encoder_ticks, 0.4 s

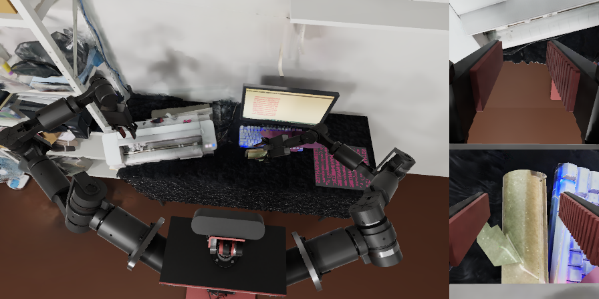R joints -57 48 56 -90 78 54 -63, 513 -124 66, 17 54 -82, 93 18 31, 63. L joints 26 18 -41 -100 -95 95 -50, 442 483 261, 0 0 -100, -1 -100 0, 40. Camera -160 6 1352, 46 3 -89, 9 -100 2
1399,2598,2684,1027,2939,2667,1329,63,2342,2258,1584,911,962,3124,1479,40

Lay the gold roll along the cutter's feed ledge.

1399,2605,2682,1034,2935,2664,1327,64,2342,2258,1584,911,962,3124,1479,40
